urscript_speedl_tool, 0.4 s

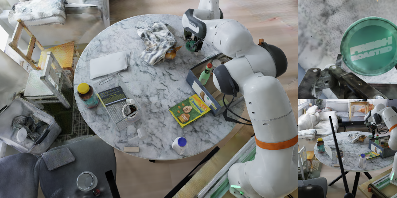R 288 901 824, 0 100 -1, 3 1 100, 82. Camera 971, 0 89 45, 100 0 0

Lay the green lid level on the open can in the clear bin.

speedl(in_tool([0.000, 0.000, -0.001, 0.00, 0.00, 0.00]), a=5)
rq_move(132)
